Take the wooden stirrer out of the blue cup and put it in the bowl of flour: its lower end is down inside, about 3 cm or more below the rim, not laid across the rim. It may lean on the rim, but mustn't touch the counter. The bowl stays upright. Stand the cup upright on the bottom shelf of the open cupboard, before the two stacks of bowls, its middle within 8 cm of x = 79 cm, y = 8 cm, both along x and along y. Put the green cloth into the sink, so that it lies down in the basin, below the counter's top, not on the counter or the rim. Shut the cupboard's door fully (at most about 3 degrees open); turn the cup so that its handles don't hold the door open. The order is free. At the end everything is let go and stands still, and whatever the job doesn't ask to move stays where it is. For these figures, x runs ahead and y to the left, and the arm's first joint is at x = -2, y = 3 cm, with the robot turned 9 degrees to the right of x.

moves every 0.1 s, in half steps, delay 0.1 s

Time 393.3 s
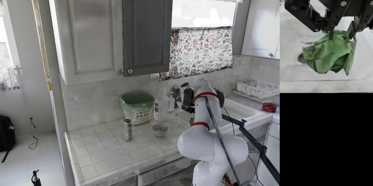C519 R628679605545587518454505589036e584588480

R499588526508496494490
R499594522506494498490
R501596518504494502490e498588510
R505600514504494506490
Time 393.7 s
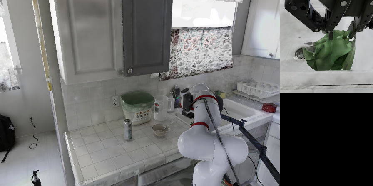C519 R630691605545587518454505589036e585596481

R503588514504494506490
R501582514502492508490
R499574514502490508490
R497566514502490508490
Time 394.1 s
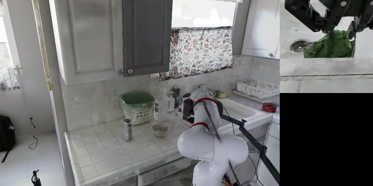C519 R632702603542589517454505589036e586603481

R495562514502492510490
R491556514504492510490
R489550514504494508490
R489546514502494508490
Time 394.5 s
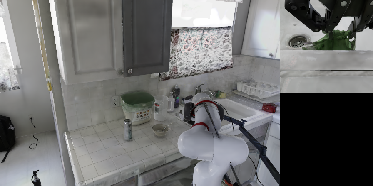C519 R633708602539591516453505588036e588609481

R487544514502494508490
R488544512502494506490
R490544506500494506490
R488540506500494506490
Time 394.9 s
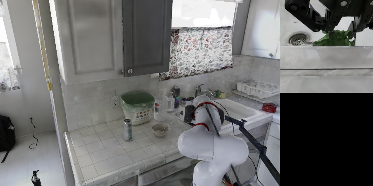C519 R634711603537591517452503588036e589613481

R486532505500496504490
R486526505
R484524505
R484524505
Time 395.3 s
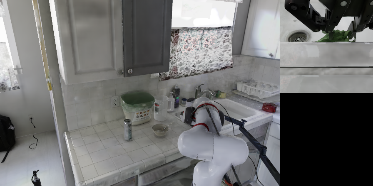C519 R634713603536592517452503587036e589616480

R484524505
R486520505
R492510508
R494502508
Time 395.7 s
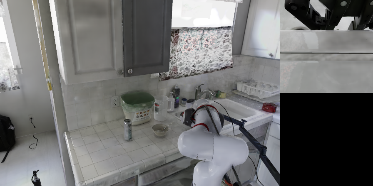C519 R633716603535592517451503587036e589618480

R496494506
R498494502
R500496500
R502498496
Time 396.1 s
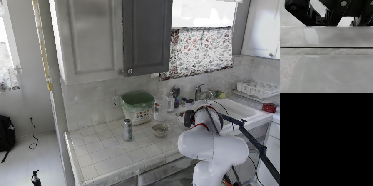C519 R632716604535592518450502587036e588620480

R502498496
R502498496
R502498496
R502498496
R502498496
R502500496
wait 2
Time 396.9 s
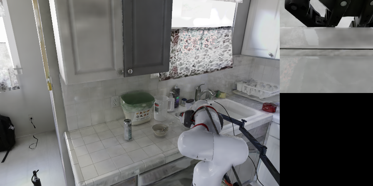C519 R632716604535592518450502587036e588620480

hold
hold
R498496500
hold
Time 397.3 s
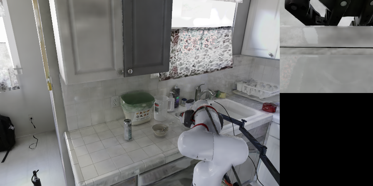C519 R632716603535592517450503587036e588620480

hold
hold
hold
hold
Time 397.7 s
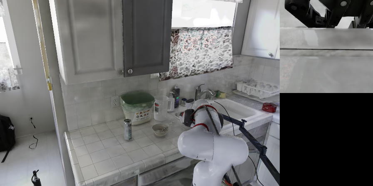C519 R632715603535592517450503587036e588619480

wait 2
R500500504
R500500504502500500536
R500500504502500500536
R502500502502500500536
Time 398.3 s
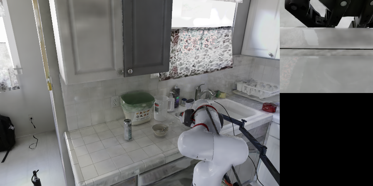C519 R632715603535592517450502587039e588619480

R502502500500500500529
R502502500500500500520
R500502500500500500512
hold
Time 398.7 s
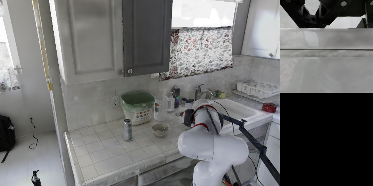C519 R632715604535592518450502587070e588619480

hold
hold
hold
hold
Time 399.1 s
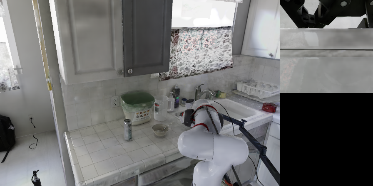C519 R632715604535592518450502587072e588619480

hold
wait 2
R496476506502500496500
R492452512504502490500
R483414517507504482500
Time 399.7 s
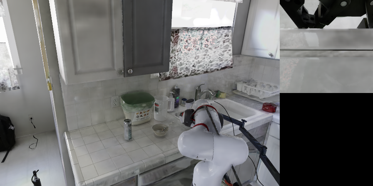C519 R632715604535592519451501587072e588618480

R477384519507504478500
R470366511505504480500
R468358501503502486500
R469360485498502492500
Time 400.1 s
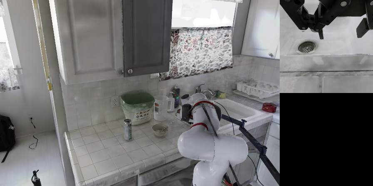C519 R628700610543587523452501588072e584608482

R469364471496500496500
R467366463
R462368456494500500500
R470406459494500500500
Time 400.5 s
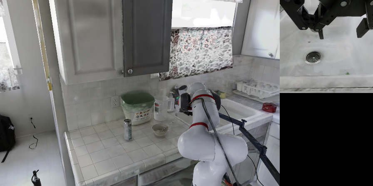C519 R624680611544586525452499588072e581592481

R478446461492500500500
R483480465492500500500
R489500472492500500500
R491502478494500500500
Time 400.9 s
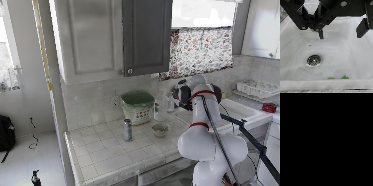C519 R621671608544586525452500588072e579581479

R491498484
R492492488
R494490492
R498492496
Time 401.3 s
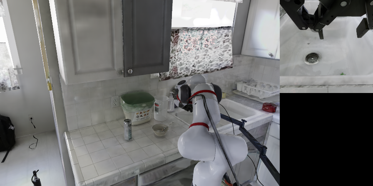C519 R620672606544587523452501588072e579580478

R502496498
hold
R504504502
R504504502
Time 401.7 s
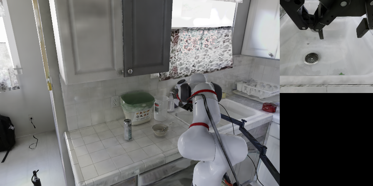C519 R620671606545587522452502588072e579579478

R502502504
R502502504
R500502504
R500502504
R500502504
R500502504
R500502504
R500502504
R500502504
R500502504
R500502504
R500502504
R500502504
R500502504
R500502504
R500500504
R500500504
R500498506
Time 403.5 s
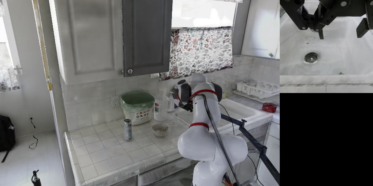C519 R620671605544587522452502588072e579579478

R500498504
R500500504
hold
hold
